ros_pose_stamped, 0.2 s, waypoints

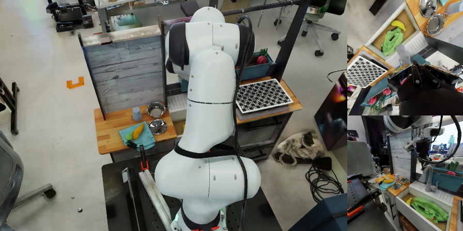R 650 -167 200, 27 -1 -96, 57 81 15, 0. Camera -274 148 1166, 60 -14 -79, -22 -98 0
pose: {position: {x: 0.6497, y: -0.1674, z: 0.2005}, orientation: {x: 0.308, y: 0.942, z: 0.038, w: 0.130}}
gripper: {position: 0.0001}

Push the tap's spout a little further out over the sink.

pose: {position: {x: 0.6317, y: -0.1914, z: 0.1985}, orientation: {x: 0.299, y: 0.944, z: 0.043, w: 0.133}}
gripper: {position: 0.0000}
